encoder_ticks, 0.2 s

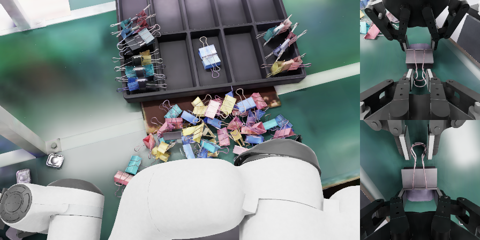R joints 53 51 15 -83 -14 127 -37, 296 326 27, -4 -8 -100, 90 -43 0, 45. L joints -85 -54 124 -132 18 115 89, 328 397 28, -31 -72 -62, -90 43 -4, 22. Camera 158 89 936, 36 -10 -93, -27 -96 0
2657,2630,2215,1108,1883,3488,1625,45,1083,1437,3455,549,2256,3355,3058,22

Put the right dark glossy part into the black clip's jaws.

2661,2639,2216,1143,1883,3465,1618,5,1077,1440,3457,557,2265,3358,3051,0
